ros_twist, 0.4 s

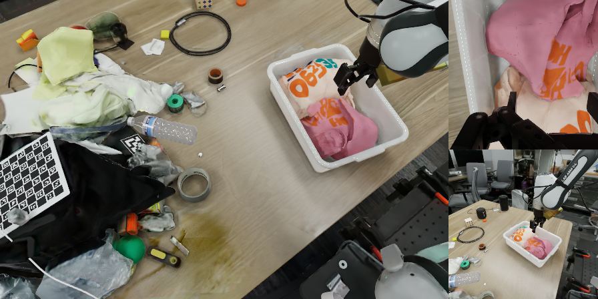R 475 -40 170, 0 0 -100, 23 97 0, 76. Camera 245 499 794, 38 -25 -89, -55 -84 0

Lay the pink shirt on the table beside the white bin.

twist: {linear: {x: 0.004, y: 0.001, z: -0.106}, angular: {x: 0.02, y: 0.00, z: 0.01}}
gripper: {position: 0.076}
